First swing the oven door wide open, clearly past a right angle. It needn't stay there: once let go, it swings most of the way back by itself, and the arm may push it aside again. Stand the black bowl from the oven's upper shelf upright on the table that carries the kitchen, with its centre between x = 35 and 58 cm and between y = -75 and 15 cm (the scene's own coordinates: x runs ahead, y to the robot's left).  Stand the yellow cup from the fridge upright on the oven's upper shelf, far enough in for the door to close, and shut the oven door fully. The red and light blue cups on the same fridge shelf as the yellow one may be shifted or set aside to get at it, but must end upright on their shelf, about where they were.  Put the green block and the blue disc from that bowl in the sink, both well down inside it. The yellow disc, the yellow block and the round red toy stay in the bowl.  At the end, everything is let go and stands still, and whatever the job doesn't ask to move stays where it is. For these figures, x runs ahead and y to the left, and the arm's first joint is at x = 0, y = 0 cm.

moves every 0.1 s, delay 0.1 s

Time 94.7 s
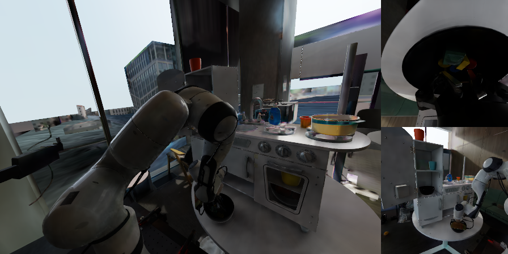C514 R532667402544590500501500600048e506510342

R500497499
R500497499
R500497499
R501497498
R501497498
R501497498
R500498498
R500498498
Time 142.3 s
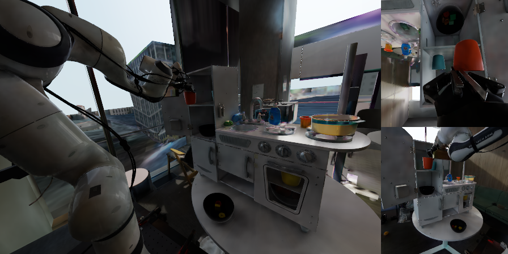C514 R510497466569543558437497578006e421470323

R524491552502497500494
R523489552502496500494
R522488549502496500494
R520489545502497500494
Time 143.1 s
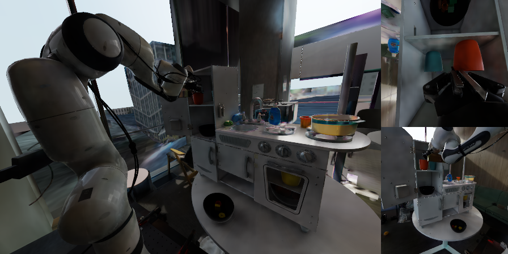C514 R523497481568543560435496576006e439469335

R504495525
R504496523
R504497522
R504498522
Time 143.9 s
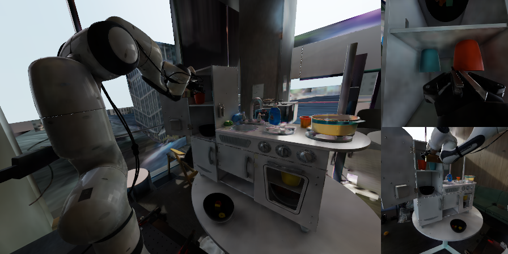C514 R525497487568541560435496576006e446470339

R499500514
R498500513
R498500513
R498500512
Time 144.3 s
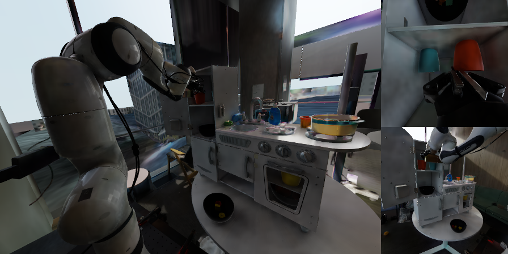C514 R525497488568542560435496576006e447471339

R499500509
R500500505
R500500502
hold
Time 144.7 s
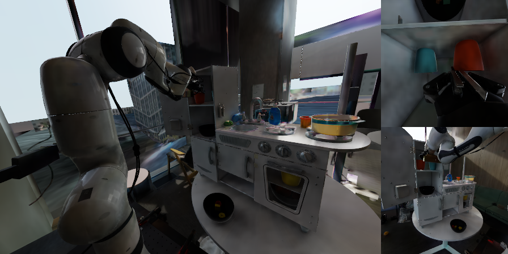C514 R525497490567542561435495576006e449471341

hold
R499499498
R499499498
R495493494499500500520
R491487491499500500520
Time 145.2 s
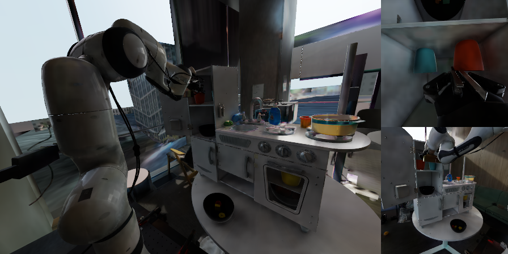C514 R525497490567542561435495576007e449471341

R482483482499500500519
R475479473500501499510
R468480463
R463484455
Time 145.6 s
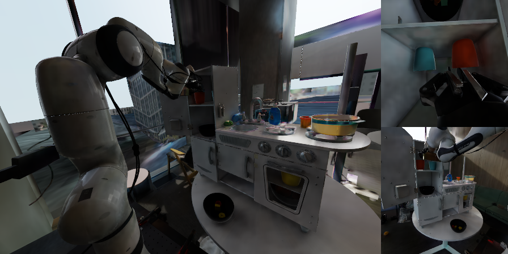C514 R520494489567543561434495575026e444470338

R467487456
R469488452
R471489453
R473489454
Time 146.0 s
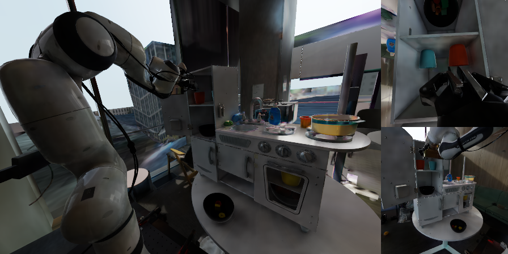C514 R510492480567543560435496576025e432469332

R480490463
R482491467
R485492471
R486492474
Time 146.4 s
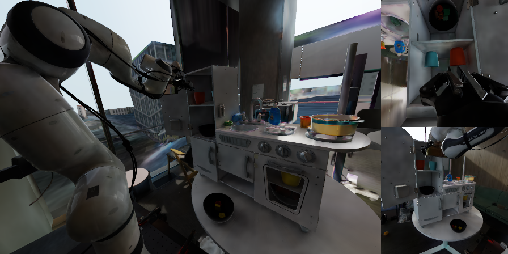C514 R504491473568543559436497577025e423470325

R487492476
R489491478
R490492480
R491492482
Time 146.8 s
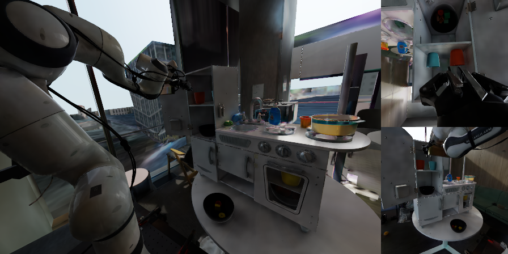C514 R501491469569543559436497577025e419470322

R491492483
R491492483
R493492484
R495493486
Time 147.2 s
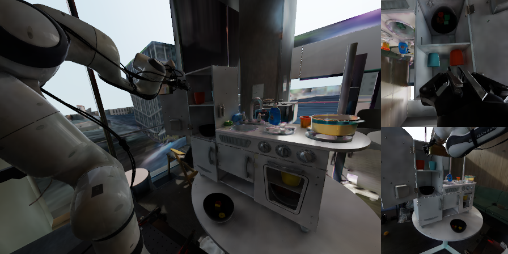C514 R499490467568543559436497577025e417471320

R497493488
R499493489
R499493490
R499493491
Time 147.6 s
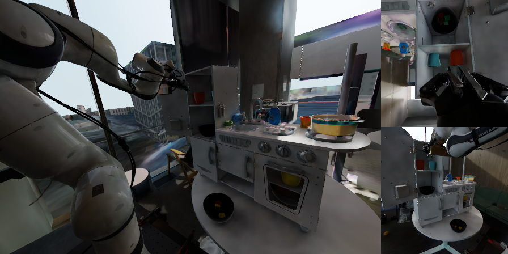C514 R498490466568543559436497577025e416471318

R498494492
R498496495
R498498497
hold
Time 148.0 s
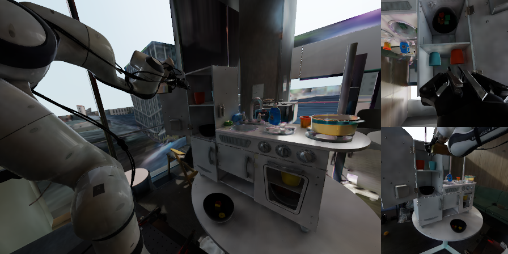C514 R498488464568542560435496576025e415472317

hold
R501501502
R501501502
R501500502
R501500502
R501500502
R501500503
R501500503
R501500503
R501499502
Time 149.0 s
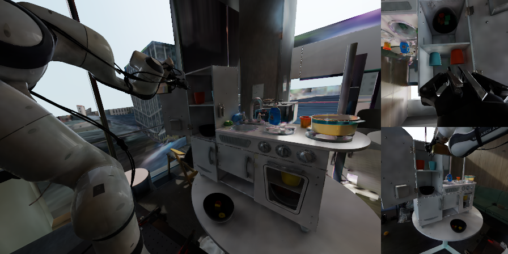C514 R498489463568542560435496576025e414472316

R500499502
R500498502
R500498501
R500498501
R500498501
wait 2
